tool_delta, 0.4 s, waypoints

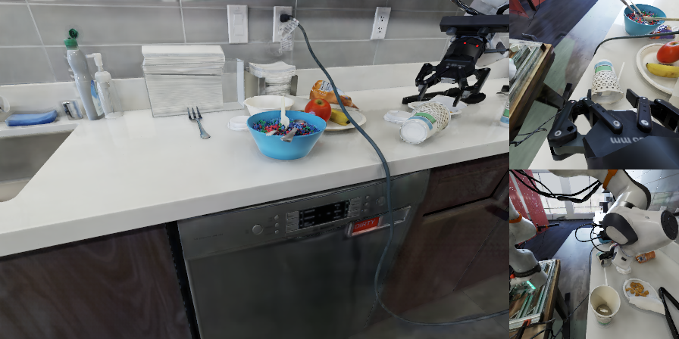R 465 163 630, -52 71 -48, -67 1 74, 75. Camera 248, 0 50 87, 100 0 0

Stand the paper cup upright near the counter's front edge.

R519502527498501501501
